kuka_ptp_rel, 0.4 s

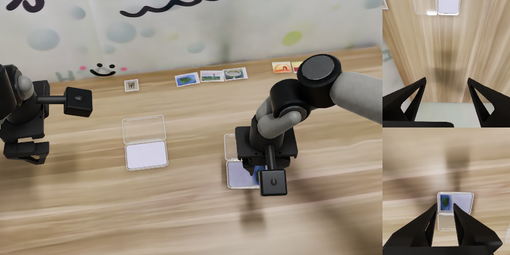R joints -49 38 -65 -85 -40 -44 -69, 393 -118 29, -14 -1 -99, 11 99 -3, 35. L joints -60 54 -67 -92 -5 26 -67, 467 274 114, 0 -1 -100, -100 -1 0, 89. Camera 25 66 830, 51 -7 -86, -14 -99 0

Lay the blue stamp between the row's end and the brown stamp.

R: PTP_REL {A1 0.40, A2 -0.78, A3 0.21, A4 0.76, A5 -0.47, A6 0.01, A7 0.02}
R: GRIP(34.9)
L: PTP_REL {A1 0.00, A2 0.00, A3 0.13, A4 0.16, A5 0.00, A6 -0.18, A7 -0.01}
L: GRIP(90.0)
